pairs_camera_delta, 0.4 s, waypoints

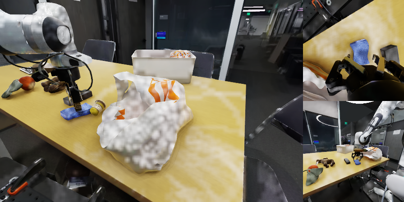R -303 21 607, -1 89 46, -55 -38 74, 83. Camera 336, 1 -89 -46

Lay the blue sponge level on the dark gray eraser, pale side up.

position x=-3 y=+22 z=+11 rotation rx=-0.1 ry=-1.5 rz=-0.3 grip=+1
